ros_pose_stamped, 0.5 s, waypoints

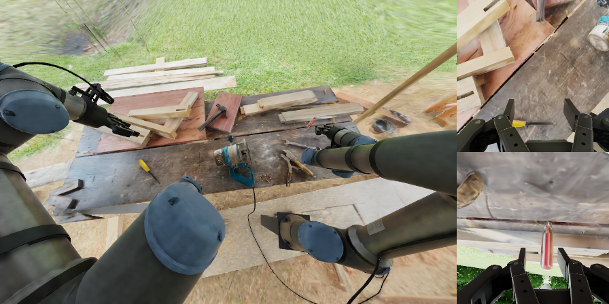R 570 -484 93, 76 5 -65, -15 98 -10, 44. L 341 451 330, 23 -18 -96, -57 -82 2, 67. Camera 74 -7 764, 40 9 -91, 9 -99 -6
right_pose: {position: {x: 0.5704, y: -0.4838, z: 0.0926}, orientation: {x: -0.090, y: 0.903, z: -0.015, w: 0.419}}
right_gripper: {position: 0.0436}
left_pose: {position: {x: 0.3408, y: 0.4513, z: 0.3302}, orientation: {x: 0.945, y: -0.292, z: 0.138, w: 0.053}}
left_gripper: {position: 0.0666}

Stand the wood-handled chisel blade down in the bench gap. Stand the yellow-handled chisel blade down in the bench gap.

right_pose: {position: {x: 0.5378, y: -0.5395, z: 0.1196}, orientation: {x: -0.208, y: 0.961, z: -0.146, w: 0.105}}
right_gripper: {position: 0.0435}
left_pose: {position: {x: 0.3130, y: 0.5344, z: 0.2442}, orientation: {x: 0.755, y: -0.625, z: 0.093, w: 0.175}}
left_gripper: {position: 0.0518}
